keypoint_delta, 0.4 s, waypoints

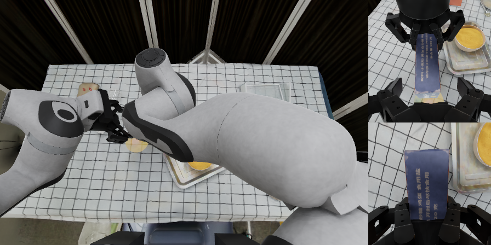R -79 688 289, -2 100 -4, 34 -3 -94, 45. L -179 631 250, 58 79 20, 32 0 -95, 85. Camera 833, 1 93 37, 100 -1 0

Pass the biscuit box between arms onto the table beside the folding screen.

R500495492502500507501500497 L505506501500499500500500500
